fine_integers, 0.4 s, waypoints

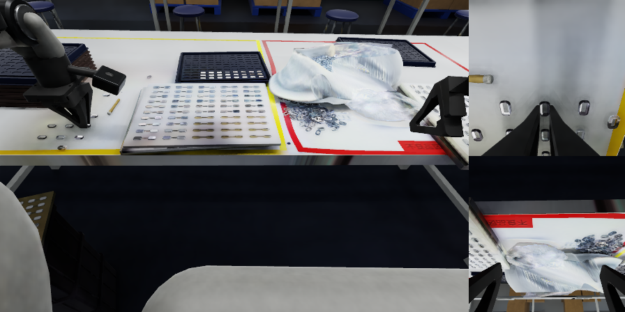R 321 -246 107, 56 3 -83, -1 100 3, 89. L 435 358 13, 0 -1 -100, -100 -1 0, 8. Base. Camera 62 59 302, 70 -1 -71, 0 -100 2
32070,-24562,10690,4,25478,372,8941,43498,35817,1314,22261,-22097,127,847,0,0,0

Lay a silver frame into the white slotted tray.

32166,-24525,10743,33,25505,369,8947,43698,35818,1914,22162,-22106,62,747,-30,0,-2
